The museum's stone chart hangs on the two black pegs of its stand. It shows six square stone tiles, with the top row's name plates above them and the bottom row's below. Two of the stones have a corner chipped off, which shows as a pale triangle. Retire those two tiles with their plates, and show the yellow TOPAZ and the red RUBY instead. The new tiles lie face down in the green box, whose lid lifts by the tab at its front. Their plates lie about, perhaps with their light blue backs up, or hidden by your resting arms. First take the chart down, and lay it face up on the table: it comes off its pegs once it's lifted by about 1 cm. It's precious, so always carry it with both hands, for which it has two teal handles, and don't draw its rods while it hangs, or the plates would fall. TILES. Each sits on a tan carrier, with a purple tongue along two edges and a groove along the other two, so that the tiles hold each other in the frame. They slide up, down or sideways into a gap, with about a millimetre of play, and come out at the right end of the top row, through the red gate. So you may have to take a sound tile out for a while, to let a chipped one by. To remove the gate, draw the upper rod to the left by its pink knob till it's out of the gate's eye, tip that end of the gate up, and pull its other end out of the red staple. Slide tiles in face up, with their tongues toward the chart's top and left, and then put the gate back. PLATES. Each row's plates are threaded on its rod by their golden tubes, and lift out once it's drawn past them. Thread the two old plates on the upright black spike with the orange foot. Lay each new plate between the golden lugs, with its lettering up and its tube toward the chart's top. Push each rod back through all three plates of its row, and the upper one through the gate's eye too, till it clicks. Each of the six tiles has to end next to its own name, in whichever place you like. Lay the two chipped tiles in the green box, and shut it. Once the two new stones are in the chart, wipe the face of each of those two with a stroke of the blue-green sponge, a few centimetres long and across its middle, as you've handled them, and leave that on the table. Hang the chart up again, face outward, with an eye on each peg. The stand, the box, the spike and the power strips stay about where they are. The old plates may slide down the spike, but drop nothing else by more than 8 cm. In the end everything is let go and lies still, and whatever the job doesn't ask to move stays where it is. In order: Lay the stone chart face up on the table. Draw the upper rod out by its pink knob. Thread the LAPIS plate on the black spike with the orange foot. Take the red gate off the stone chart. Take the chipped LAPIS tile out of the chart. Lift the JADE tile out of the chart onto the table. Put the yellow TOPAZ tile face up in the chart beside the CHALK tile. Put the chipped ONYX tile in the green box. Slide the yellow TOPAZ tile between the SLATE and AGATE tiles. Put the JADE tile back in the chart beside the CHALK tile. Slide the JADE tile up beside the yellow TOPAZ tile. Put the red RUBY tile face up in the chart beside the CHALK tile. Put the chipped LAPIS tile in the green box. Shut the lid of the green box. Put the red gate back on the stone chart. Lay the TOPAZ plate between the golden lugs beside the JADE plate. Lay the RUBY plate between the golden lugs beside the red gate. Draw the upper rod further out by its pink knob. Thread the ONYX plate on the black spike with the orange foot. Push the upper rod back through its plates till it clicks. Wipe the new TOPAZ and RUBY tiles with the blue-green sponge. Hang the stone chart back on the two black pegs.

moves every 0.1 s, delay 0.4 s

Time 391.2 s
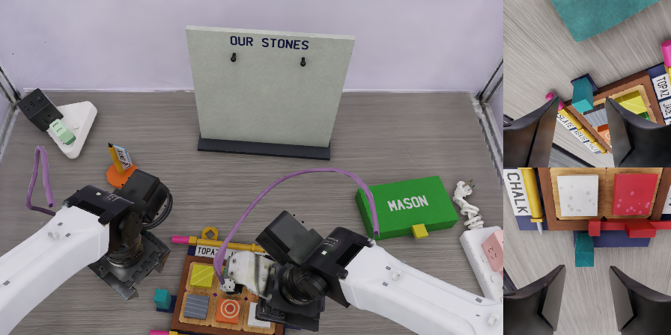C557 R519693304473596505514499599047 L454692315483598510554501584049

L509489494502474501500
L506495497501482501500
L503500501501489500500
L502503503501493500500
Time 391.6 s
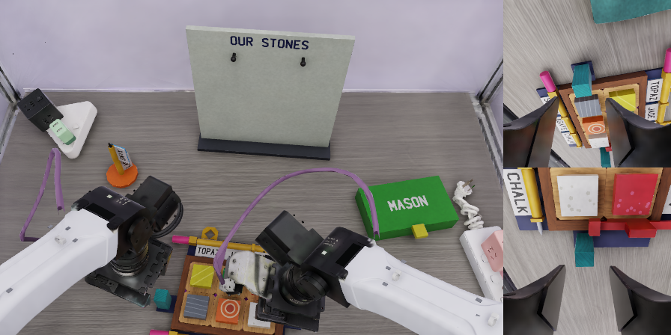C557 R519693304473596505514499599047 L457690311480598504525501597049

L502506503501496500500
L502509502501497501500
L502512502
L502512503
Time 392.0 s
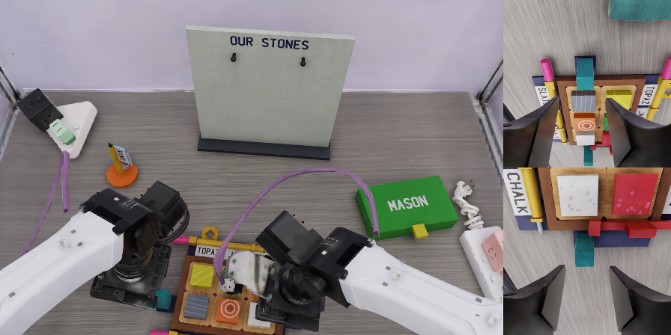C557 R519693304473596505514499599047 L458690310480598502515501599049

L502510503
L502508503
L501507503
L501506502
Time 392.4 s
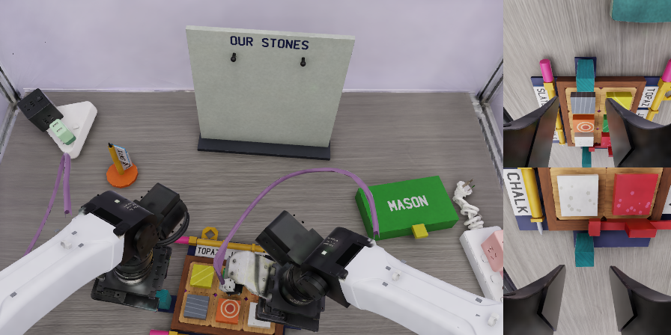C557 R519693304473596505514499599047 L458691310480598502514500599049

L501506502
L501506501
L500505501
L500503501
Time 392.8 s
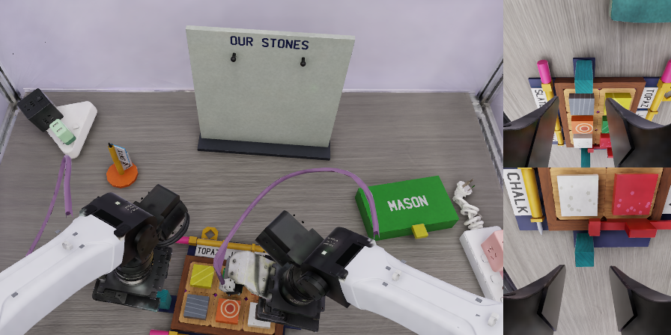C557 R519693304473596505514499599047 L459692310480598503514500599049

L499500501
hold
hold
hold
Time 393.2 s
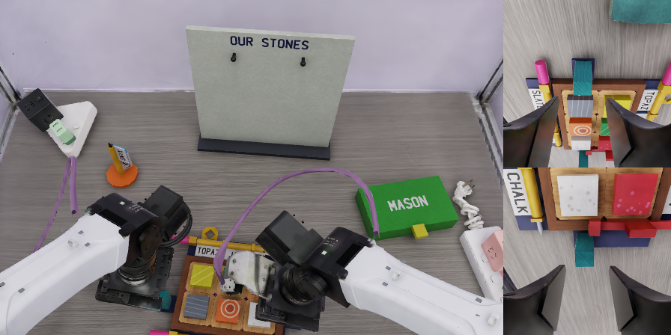C557 R519693304473596505514499599047 L459693310480598502512500599049

hold
hold
hold
R499507499 L500507498
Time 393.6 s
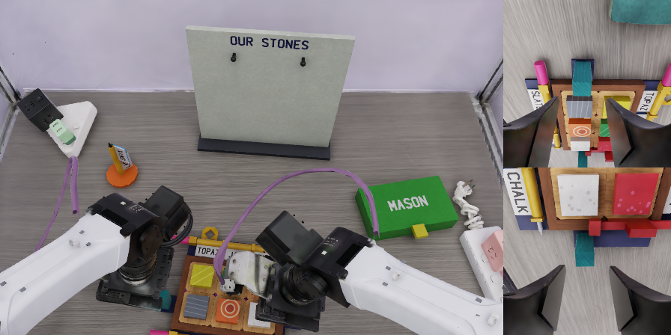C557 R519693304473596505514499599047 L459693310479598503512500599049

R498514498499499501500 L500514497
R497519498 L500520497
R494518501 L501521499
R491514505502499503500 L502518503
R490507507503500504500 L503511504
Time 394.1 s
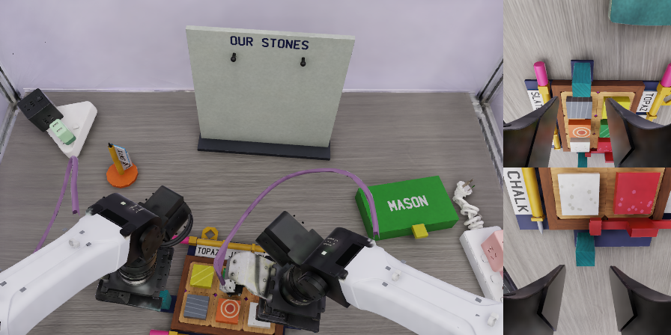C557 R520695303474597503514500599047 L459694310479598503512500599049

R491505507503500504500 L502509504
R492505506503500504500 L502509503
R493507505503500503500 L501511501
R493508505502500503500 L501512501
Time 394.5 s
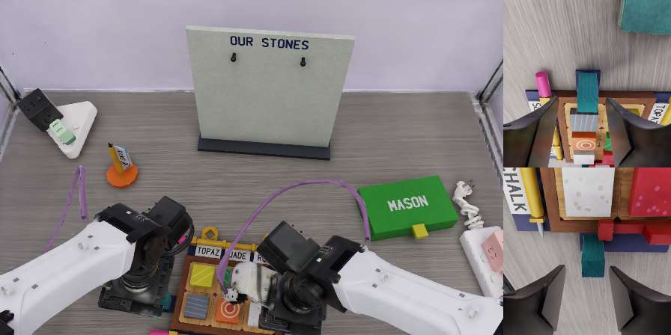C557 R520701301476597501513502599047 L458700309478598501513501599049

R493508505502500503500 L501512501
R493505506502499503500 L501508502
R493502506503499503500 L501505501
R493499506503500503500 L501503501
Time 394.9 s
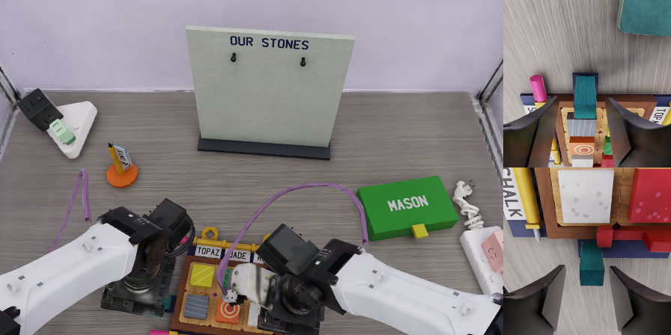C557 R520703301475597502513502599047 L458703309478598502513501599049

R493498505503500503500 L500502501
R494498505502500503500 L500502500
R494498504502500503494 L500502500499500500493
R495498504502500502494 L500502500499500500493
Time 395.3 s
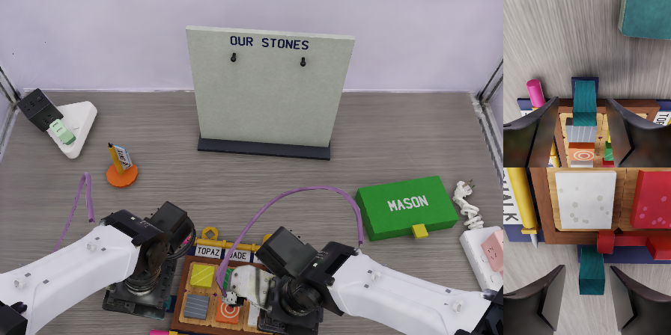C557 R520705302475597502513502599047 L459704310479598502513500599049

R496498503501500502495 L500501500500500500495
R498499501
hold
hold
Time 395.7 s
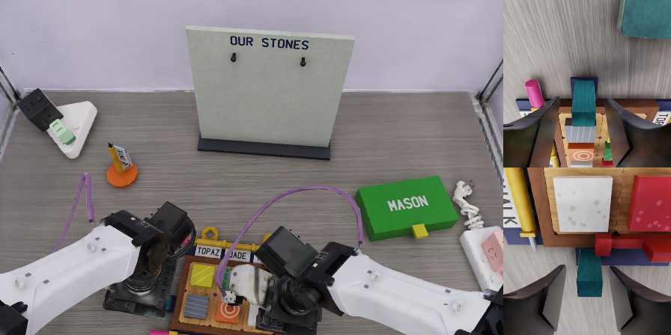C557 R519705302473596503513501599042 L459704310478598502513501599043

hold
hold
R501499500500500500460 L500499500500500500460
R501499500500500500460 L500499500500500500460
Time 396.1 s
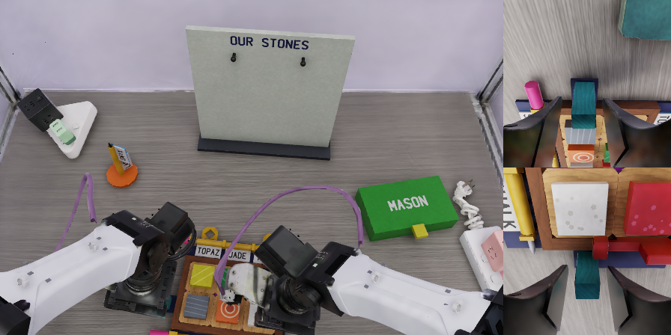C557 R518705303472596503513500599042 L459705310478598502513501599042

R501499500500500500471 L500499500500500500471
R501499500500500500479 L500499500500500500479
R501499500500500500479 L500499500500500500479
R501499500500500500479 L500499500500500500479
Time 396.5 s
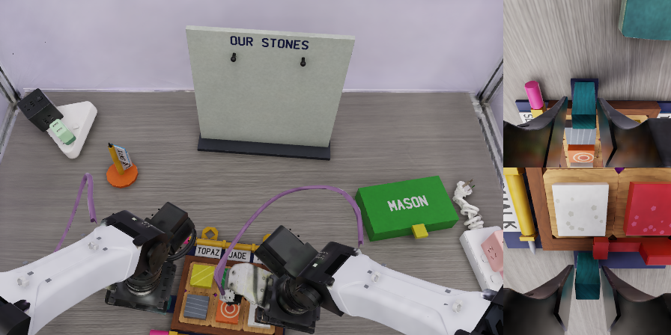C557 R518705303472596503513500599021 L459705310478598502513500599022

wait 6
R500491500 L500491499
R500484499 L499483499
R501467499 L499466499
R501450500 L499450499
R502439510507501499490 L501440509506500499490
R505438518513501498490 L503438517512500499490
R507447527519500497490 L505447526518499498490
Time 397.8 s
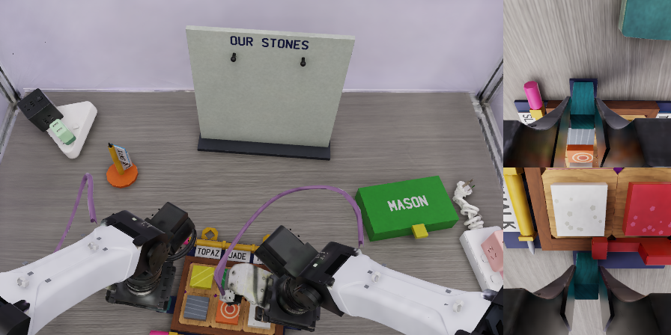C557 R518702302472596502513502599022 L459702309478598501513502599022

R508455534523500497490 L506455532522499497490
R509461539526500496490 L507461537526498497490
R509462544529500496490 L507462542528498497490
R509462549532500496490 L508462547532498497490
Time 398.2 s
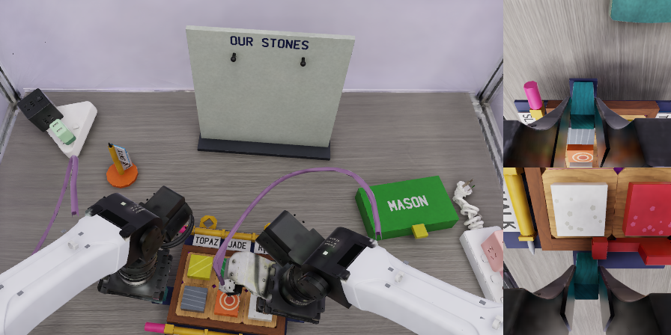C557 R519689304472596508513496599022 L459689311479597507513496599022

R509461552534500496490 L508461551534498497490
R509463554535500496490 L508462553535498497490
R509465554536500496490 L508465553535498497490
R510468554536500496490 L509469553535498497490
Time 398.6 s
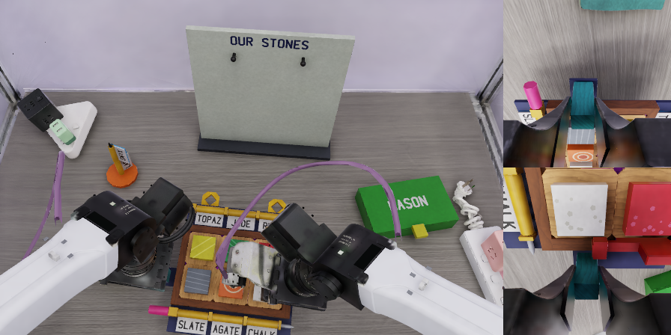C557 R521683310474594523512480597022 L461683317481596522512480597022

R510469554536500496490 L509470554535498496490
R510467556537500496490 L509468555537498496490
R509464557539500496490 L510466556538498496490
R508463557540500496490 L510464556539498496490
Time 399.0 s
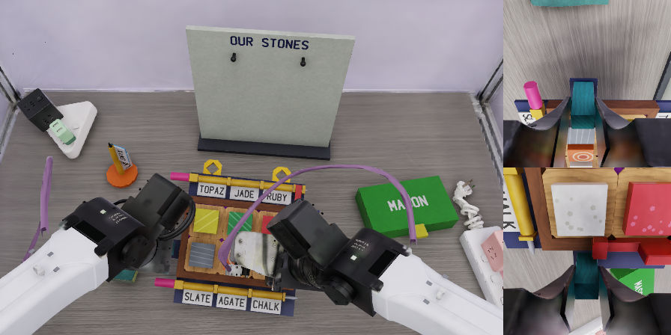C557 R523678320475587543511458590022 L463677326483589543511458590022

R508461557540501496490 L510461557540498497490
R508460558541501496490 L510460557540498496490
R509459558541502496490 L510460557541498496490
R509461557541502496490 L510462557541498497490
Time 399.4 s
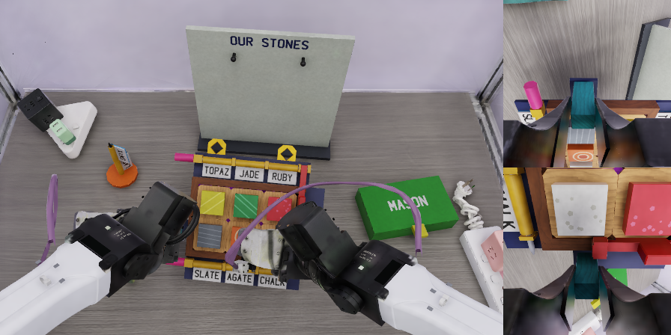C557 R526678331476574563508437578022 L466678337485576563509437577022

R508464556541503495490 L510465557540497497490
R507467555541503496490 L509467556540497497490
R506466554541503497490 L508465554541497497490
R507464553543503497490 L508464552542497497490
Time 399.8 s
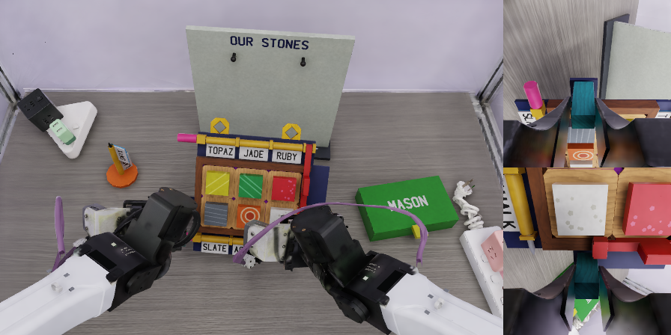C557 R529677342477557579505420560022 L469677347487559580506420560022

R507461551543503497490 L507461550542497496490
R506462547542502497490 L507461546541497496490
R504461540539502497490 L506461540539497496490
R503460532536502498490 L505460533536497496490
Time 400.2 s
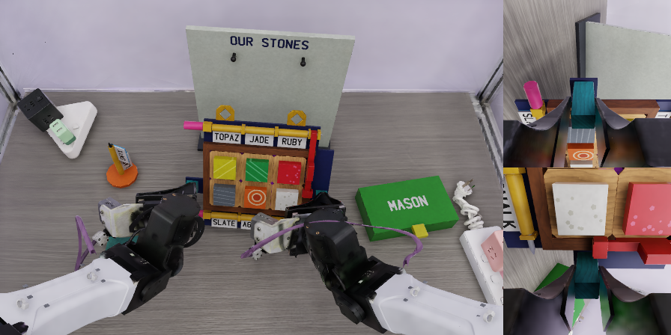C557 R531682352477542588504410544022 L471682357488543590505410544022

R502456524532502499490 L504455526531498497490
R501453522528502500490 L503450524526498498490
R500454520523502501490 L502452522521498498490
R499456520521502501490 L501455521519498498490
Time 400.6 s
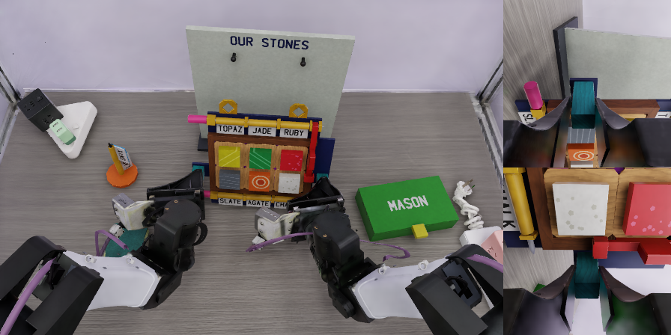C557 R533687362478525594500403526022 L473687367487524596502403525022

R498459520519502500490 L499458521517498497490
R498462520518502500490 L498462520516498497490
R498465519517502500490 L499464520515498497490
R499464518517502500490 L499464519515499497490
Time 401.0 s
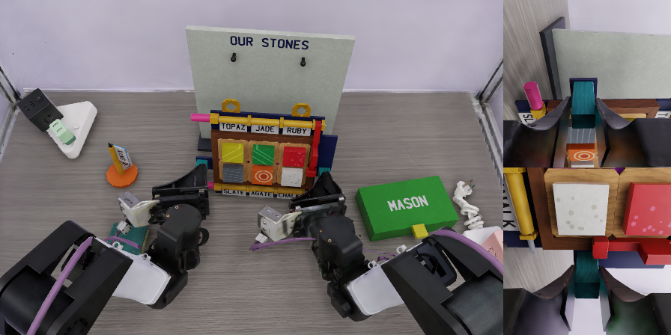C557 R534686366479517596500401517022 L475686370488516598503401516022

R499463515517502501490 L500462517515499497490
R498461513517502500490 L499460514515499497490
R498460512517502500490 L499459513515499497490
R498460512517503500490 L498460513515499497490
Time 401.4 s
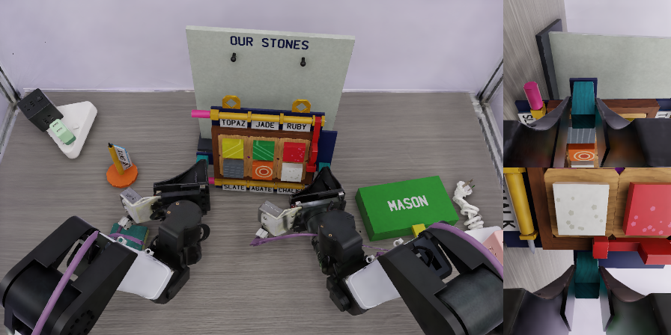C557 R534687369478516596500401516022 L475687373487515598503401515022

R499460512517503500490 L498460513515499497490
R498461511516502500490 L498461512514498497490
R498464508515502500490 L498465508513498497490
R499471504512501500490 L500473504510499497490
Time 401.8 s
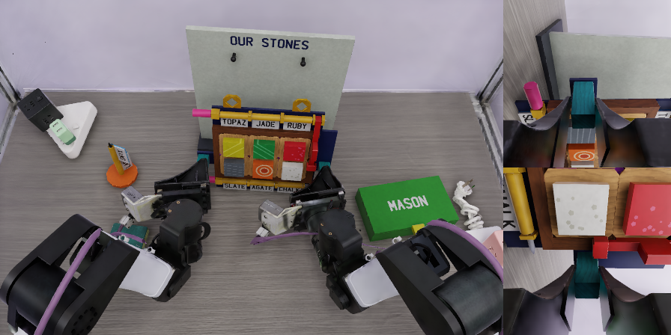C557 R535687369478516596500401516022 L475687373487514598503401515022

R500478502510501500490 L500480500508499497490
R499485500507501500490 L500487499505499497490
R499490500505500501490 L500492499504500497490
R500494500 L501496499502500498490
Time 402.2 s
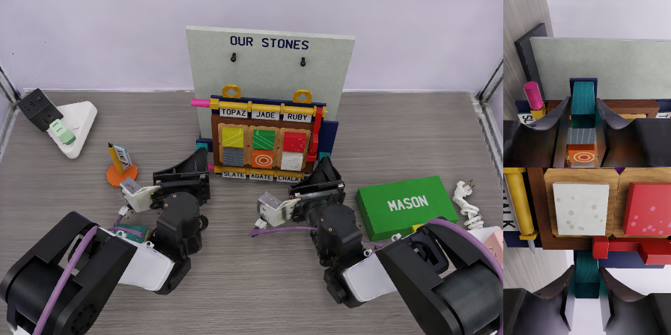C557 R534681372479507598500400508022 L474681377487507599503400507022

R500497500 L501499499
L501501499
L501502499
L501502499
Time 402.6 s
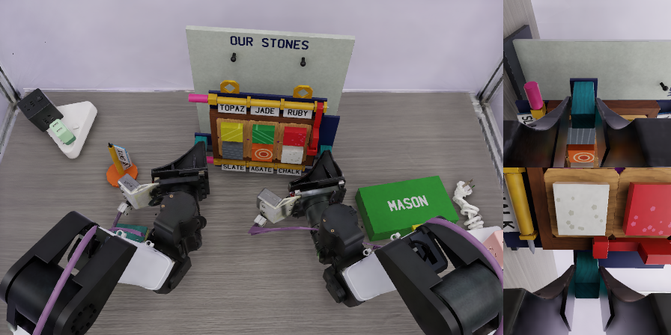C557 R534677372480501598500400501022 L474677377486502599502400502022

L501502499
L500502499
L500502499
L499502499
L499502499
L499502500
R501502507 L500503507
R501503515 L501504514
R502504522 L503505522
R503503525499500501490 L505503525
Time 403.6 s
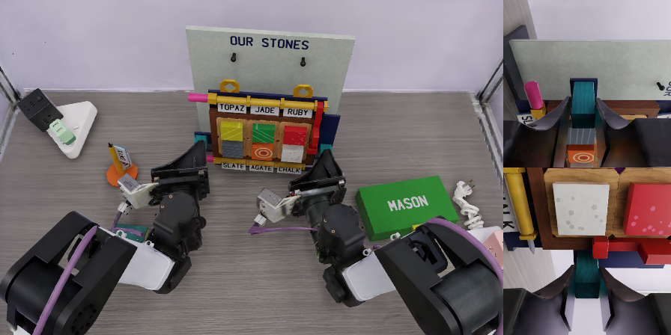C557 R534677372479501598500400501022 L474677377486501599501400502022

R502502519 L505502520
R501502516 L505502517
R502503514 L504502515498503500490
R502503514 L504502514499503500490
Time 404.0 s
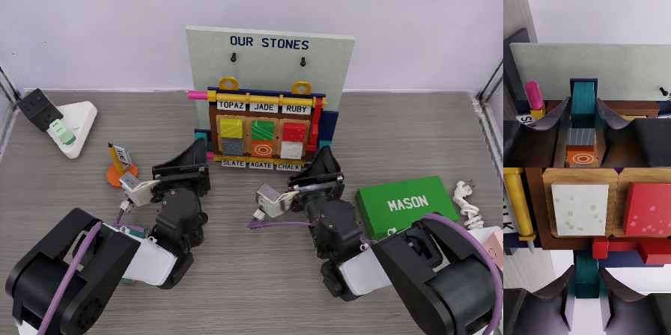C557 R534678377481500598500400500022 L474678381484501599501400501022

R502503513 L504502513499503500490
R501502512 L505501513499503500490
R502501510 L505500511499503500490
R502500511 L505499511499503500490
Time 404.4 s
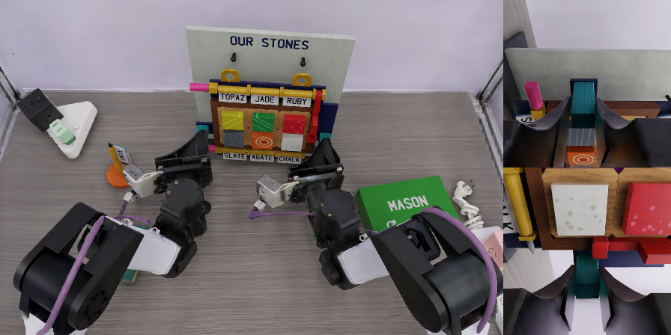C557 R534678381481501598500400501022 L474679385483502599500400502022

R502500511 L504499511499503500490
R502501510 L504500511499503501490
R502501508 L504500509499504501490
R503501505 L505500506499504500490
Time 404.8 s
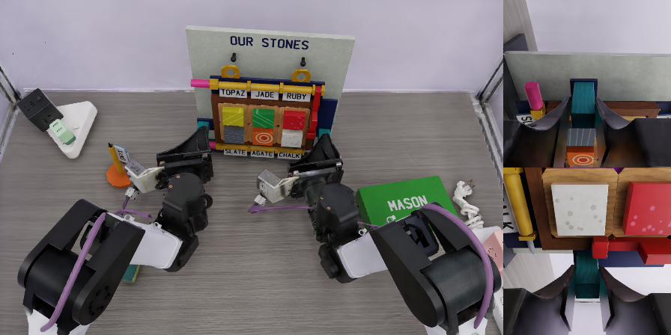C557 R534679383481501598500400501022 L475679388483502599500400502022

R503501504 L504499504499504500490
R502500504 L504499504500503500490
R502500503 L504498504500503500490
R501499503 L504498504500503500490
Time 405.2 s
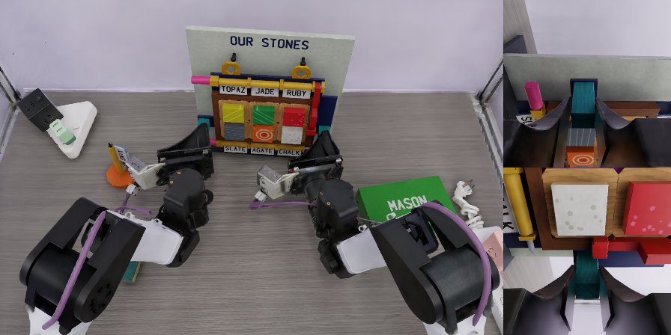C557 R534679385481501598500400501022 L475680389483502598500400503022

R500500502 L504498504500503500490
L503498503500503500490
L503499502
L502499501
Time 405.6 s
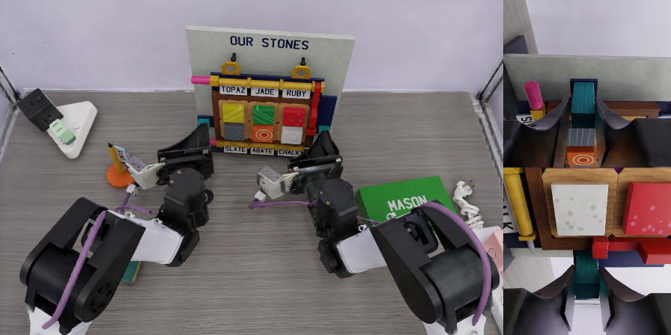C557 R535679385481502598500400502022 L475680390483503598500400503022

L502499500
L502499500
L502499499
L502499499
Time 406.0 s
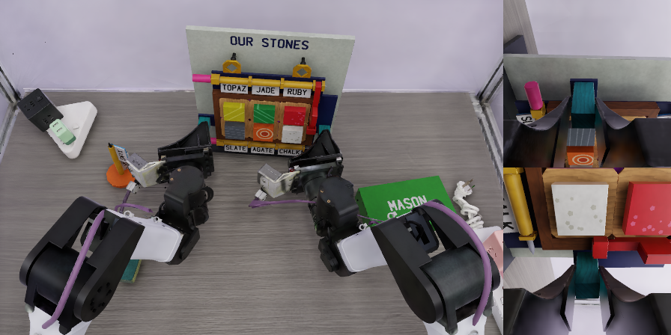C557 R535679385481502598500400502022 L475680390484503599501400503022

L502499499
L502499499
L502499499
L501499499
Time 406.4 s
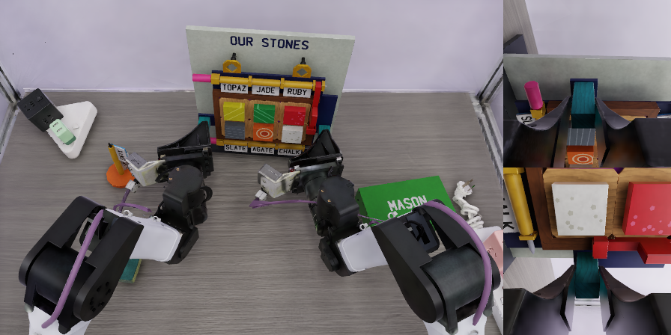C557 R535679386480502598500400502022 L475680390485503599500400503022

hold
R500499501 L502499501
R500500502 L502500502502501500490
R501500504502500500490 L502500504
R500501505 L503501505
R500500505 L502499504
R499497503 L502496503
R500494504 L502494504503500500490
R500493506503500500490 L502493506503500500490
R500493507503500500490 L502493507503500500490
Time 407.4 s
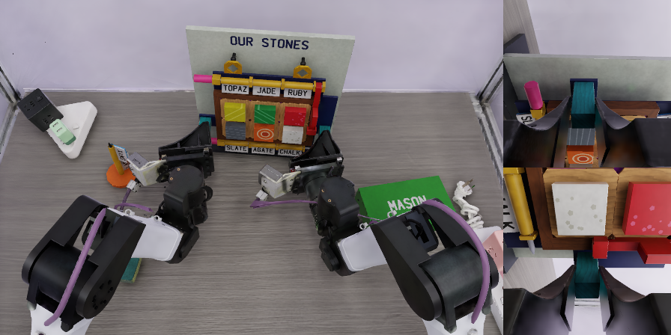C557 R535681386480503598500400503022 L475681391485504599501400504022

R499494508 L501494507
R499495508 L501495507
R499495509 L501495509
R499495509 L501495509
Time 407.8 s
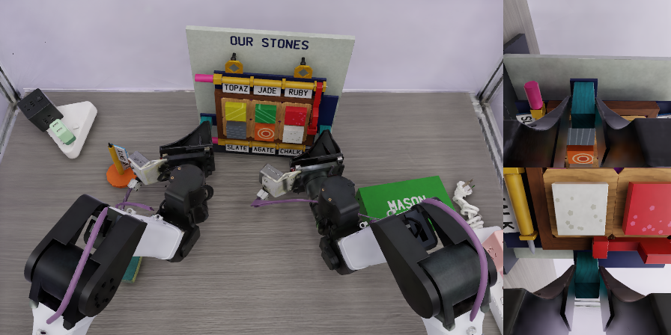C557 R535681387480502598500400502022 L476681392486503599501400503022

R499495509 L501496509
R499496509 L501496509
R499496509 L501497509
R499497507 L501497507
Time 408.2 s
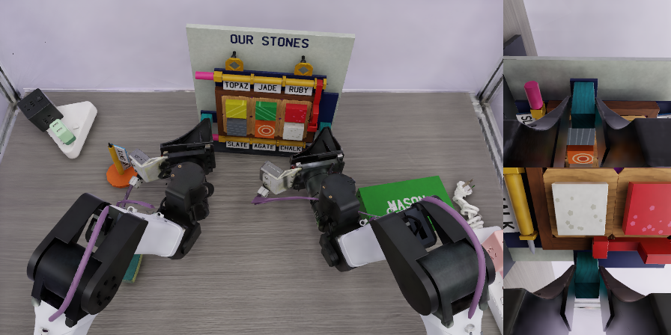C557 R536681389480501598500400501022 L476681394486502599501400502022

R498498506 L500498505
R499499504 L500499504
R499499504 L500500504
R499499504 L500500503
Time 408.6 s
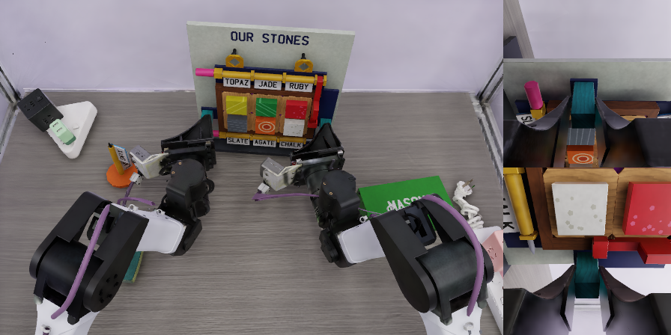C557 R536680391480500598500400500022 L476680396486500599500400501022

R498500503 L500500503
R499500503 L500500502
R500502502
R501504500 L501504500
R501506498 L501505498
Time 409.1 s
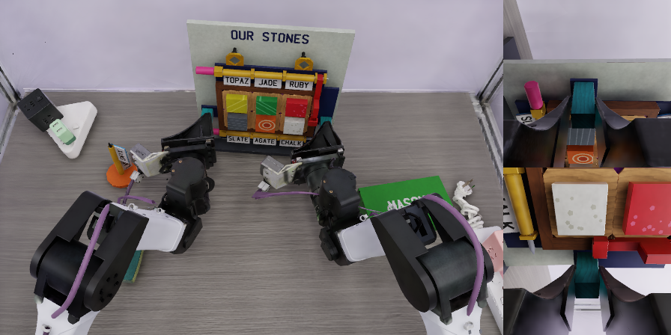C557 R536679391480500598500400500022 L476679396486500599500400500022

R502503499 L501503497
R502501499 L500502497
R502500499 L500501498
L499501498
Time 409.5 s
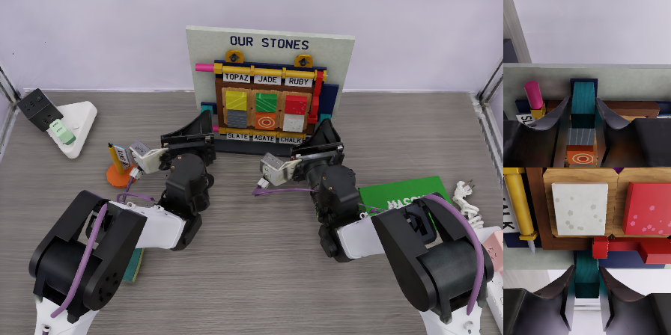C557 R536679392480500598501400500022 L476679397486501599501400501022

L499501498
L498501498
L497501499
R501500500 L498501500
R501500502501501499490 L499502502
R501502502 L499503502
R501504503 L499505503
R501503503 L500504502
R501503503 L500503502
R500502502 L501502502
R500502502 L501502502
